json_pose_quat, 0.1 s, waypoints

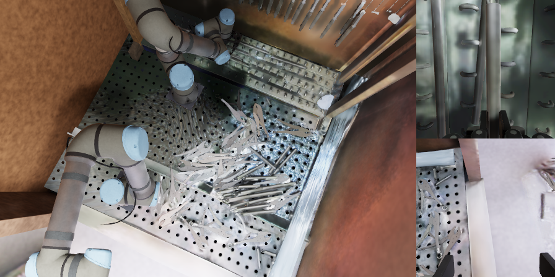R 375 -535 554, 48 0 -88, 0 -100 0, 87. L 65 635 146, 0 -3 -100, 12 -99 3, 14. Camera 380 -106 1586, -9 17 -98, 88 48 0
{"right": {"position": [0.375, -0.535, 0.554], "rotation": [0.000, 0.969, 0.000, 0.248], "gripper": 0.087}, "left": {"position": [0.065, 0.635, 0.146], "rotation": [0.016, 0.998, 0.059, 0.000], "gripper": 0.014}}

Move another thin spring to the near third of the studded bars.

{"left": {"position": [-0.037, 0.601, 0.148], "rotation": [0.046, 0.998, 0.053, 0.001], "gripper": 0.000}}
